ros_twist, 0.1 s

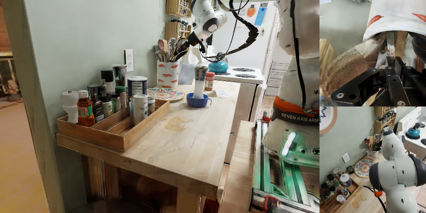R 597 -490 226, 78 3 -63, -15 98 -14, 10. Camera 122 643 310, 43 -83 -35, -88 -47 3

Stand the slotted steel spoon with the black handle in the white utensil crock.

twist: {linear: {x: 0.000, y: 0.000, z: 0.000}, angular: {x: 0.00, y: 0.00, z: 0.00}}
gripper: {position: 0.000}
